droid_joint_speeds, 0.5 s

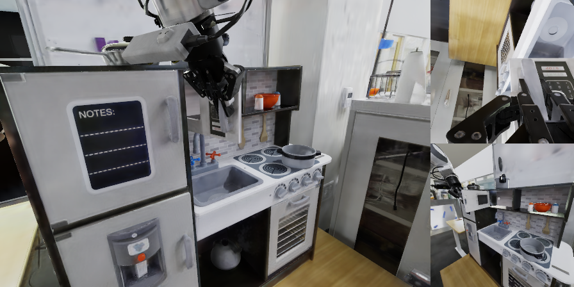R joints 22 -5 1 -127 -32 115 116, 497 90 280, 14 -46 -88, 97 23 3, 17. Camera 157 332 342, 80 -51 -30, -55 -84 -4

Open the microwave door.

[0.02, 0.06, 0.03, 0.08, 0.03, -0.08, 0.10, 1.00]
